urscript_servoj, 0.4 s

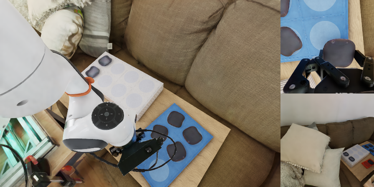R joints -51 56 -2 -126 -12 183 -118, 283 -362 245, -2 -2 -100, -98 22 2, 76. Camera 278 -518 880, 30 42 -86, 70 -71 -11
servoj([-0.8984, 0.9780, -0.0306, -2.2030, -0.2180, 3.1904, -2.0589])
rq_move(36)

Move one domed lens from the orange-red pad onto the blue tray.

servoj([-1.0200, 1.0160, 0.0287, -2.0323, -0.2075, 3.0522, -2.0890])
rq_move(151)
